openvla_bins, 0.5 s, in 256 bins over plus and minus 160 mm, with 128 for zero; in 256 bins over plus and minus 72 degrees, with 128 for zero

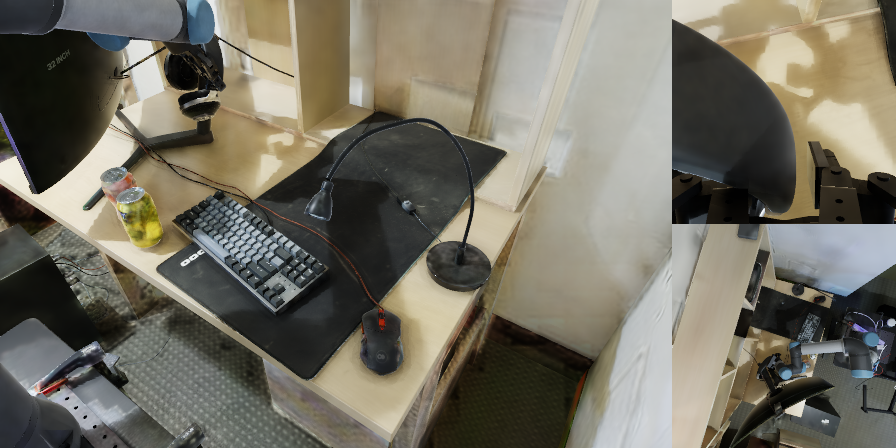R -288 -339 1038, 39 52 76, 65 44 -63, 26. Camera 627, -2 -76 -65

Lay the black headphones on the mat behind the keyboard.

128 128 128 128 128 128 1
